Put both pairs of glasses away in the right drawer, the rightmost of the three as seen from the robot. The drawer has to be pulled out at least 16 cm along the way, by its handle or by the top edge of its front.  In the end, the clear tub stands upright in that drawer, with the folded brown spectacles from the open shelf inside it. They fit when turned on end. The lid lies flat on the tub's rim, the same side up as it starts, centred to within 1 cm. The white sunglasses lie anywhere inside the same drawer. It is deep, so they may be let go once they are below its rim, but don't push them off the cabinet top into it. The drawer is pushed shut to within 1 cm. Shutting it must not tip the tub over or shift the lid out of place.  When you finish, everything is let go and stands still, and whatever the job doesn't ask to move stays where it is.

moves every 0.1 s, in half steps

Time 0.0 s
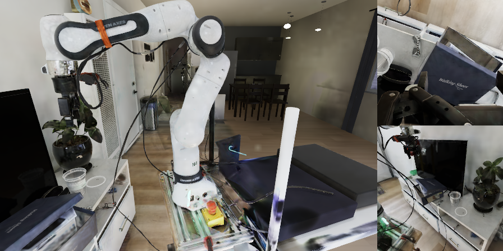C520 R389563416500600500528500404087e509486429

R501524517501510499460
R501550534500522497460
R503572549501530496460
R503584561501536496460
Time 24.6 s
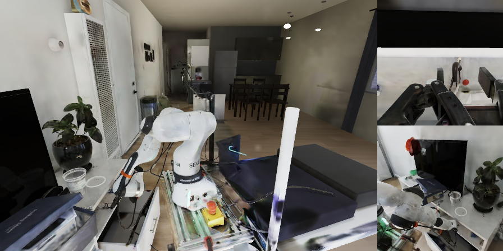C520 R369735502445584504494500400049e458594491

R497508503
R500504503
R503500503
hold
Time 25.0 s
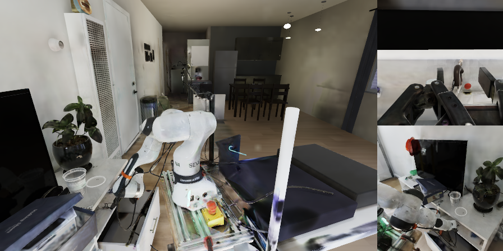C520 R369736503444583504493500400049e459596491

hold
hold
hold
hold
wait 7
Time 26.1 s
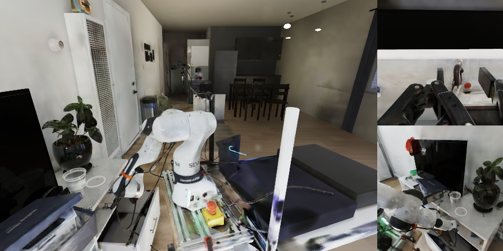C520 R369736502444583504493500400049e460596491

hold
hold
hold
hold
R501498501500500500460
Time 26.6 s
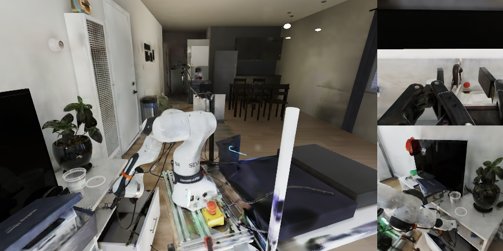C520 R369736502444583504493500400049e460596491

R501500501500500500460
R501500501500500500460
R501502501500500500463
R501502501500500500473
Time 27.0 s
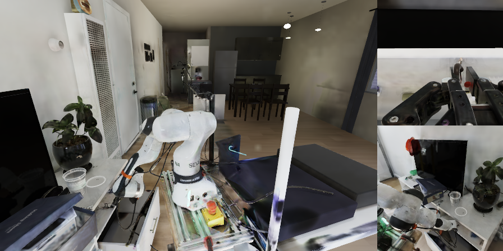C520 R369735502444583504494500400013e460596491

R501502501500500500483
R504504501499502499490
R504506501499502499491
R501504501499502499491
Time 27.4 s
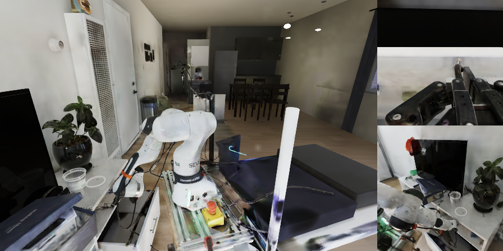C520 R369735502444583503494500400009e460596491

R501504501
R501504501
R501504501
R501504501
R501504501
R501504501
R501504501
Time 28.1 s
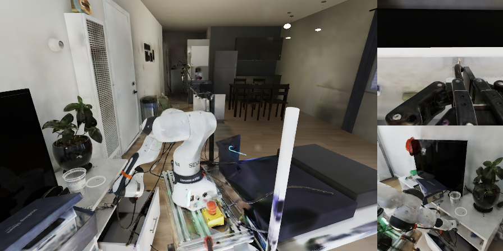C520 R369735502444583503493500400009e459594491

R501504501
R501504501
R501504501
R501504501
R501504501
R528470499501500484491
R554434498500500470491
R579422495499498458491
R586410490499496452491
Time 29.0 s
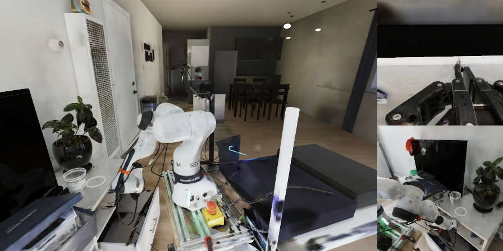C520 R375733503453588504492500400009e454586491

R567418487497496462491
R574424482497496462491
R583432476497496459491
R573446475499496466491
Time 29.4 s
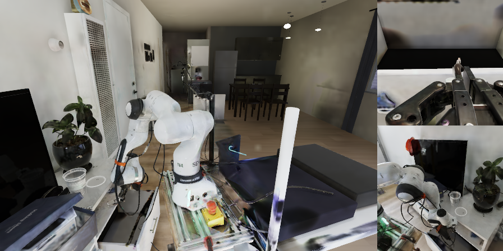C520 R387724504475597502492500400009e441564486

R570432472500494465491
R571420468499490460491
R567392467502482458491
R555364464504474457491
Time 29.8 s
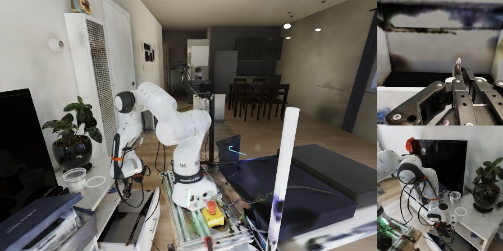C520 R399715503496600501497501400009e433549475

R533342459507466466491
R517330453508460471491
R510328449506456476491
R510330449506452479491
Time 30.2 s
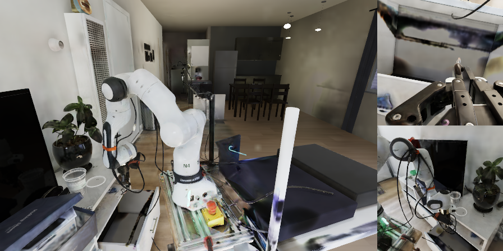C520 R400692500511599506514505401009e428529457

R511334453506450479491
R511336456505448480491
R509338459505448480491
R506340459505446480491
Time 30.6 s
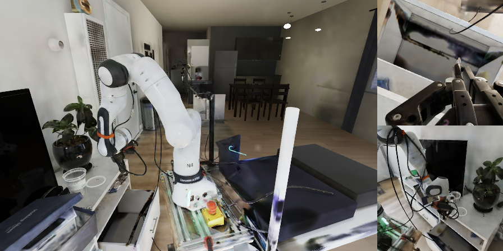C520 R400672497520597513533506406009e433513443

R502340460505444480491
R497342459505444480491
R483352462505444483491
R471362464507442484491
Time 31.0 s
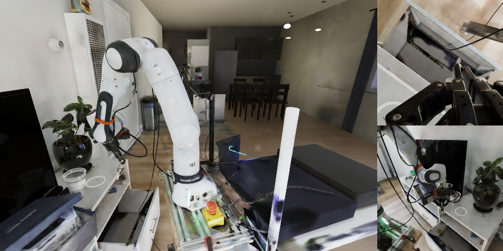C520 R400646493528593523556503417009e447498433

R451382470509440487491
R436398475512438487491
R419422481512438490491
R403438489515440490491
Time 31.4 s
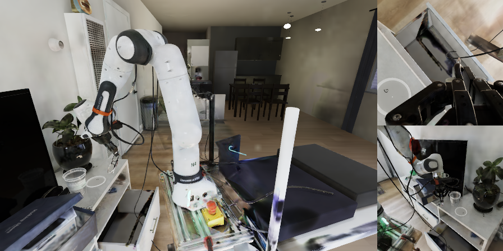C520 R392632489526590534575503434009e456493430

R414458496511450491491
R407470497513452493491
R398478498513452493491
R398484498514454494491
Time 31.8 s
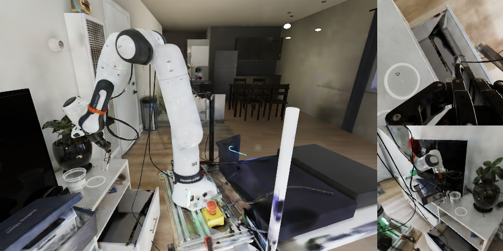C520 R382626488521588542586504449009e455493428

R388490496515454492491
R381492495517452491491
R387496495515454492491
R382496494517452491491
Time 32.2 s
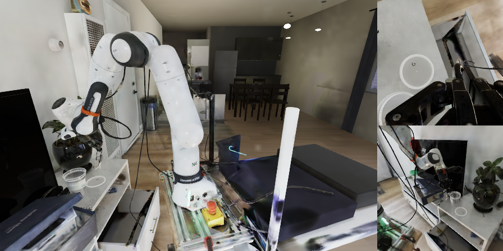C520 R370624488515585550593505464009e451495426

R378496492517450491491
R382498491515452492491
R378498490514452494491
R378500490514452494491
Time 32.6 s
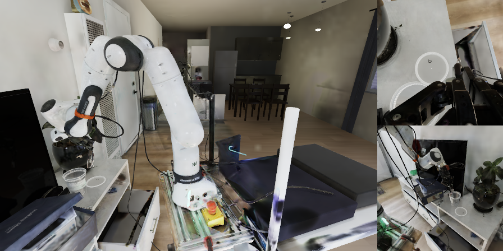C520 R359622488509582557598504478009e446498424

R379500488513452495491
R402506487510460495491
R412508486508464497491
R419510484508466497491
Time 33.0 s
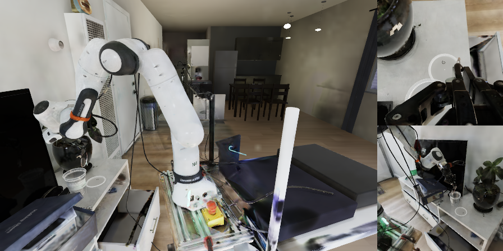C520 R348620488502579562600503493009e442501423

R422508481508468497491
R427510481506470497491
R431510480506472497491
R436512481506472497491
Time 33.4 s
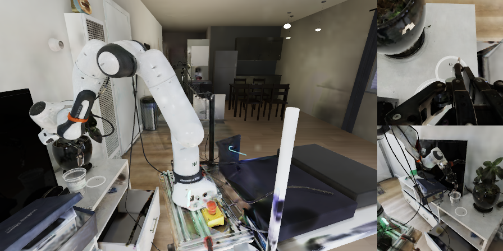C520 R343619488499577564600502499009e440503423

R439512481504474498491
R440512479504474498491
R440512479503474497491
R446514479503476497491
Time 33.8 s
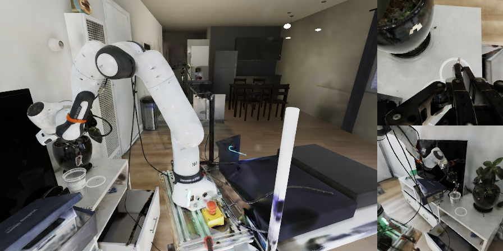C520 R340619488497576565600501504009e439503422

R451514479503478497491
R458516480501480499491
R461516480501482499491
R461516480501482499491
